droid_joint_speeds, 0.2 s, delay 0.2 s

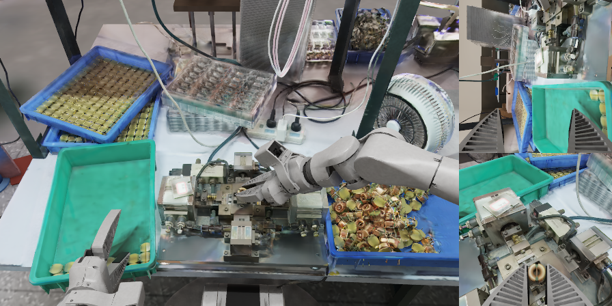R joints -10 -58 -87 -115 76 -42 4, 543 1 129, 33 58 -74, 87 -50 -1, 25. L joints 153 -18 -14 -164 79 -21 -26, 361 259 211, 93 -1 -37, -37 -4 -93, 100. Camera -39 -3 911, 67 4 -74, 4 -100 -2

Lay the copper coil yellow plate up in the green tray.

[0.20, 0.06, 0.16, 0.64, 0.57, -0.20, 0.83, 1.00, -0.24, 0.67, -0.71, 0.17, -1.70, 0.27, -0.38, 0.57]
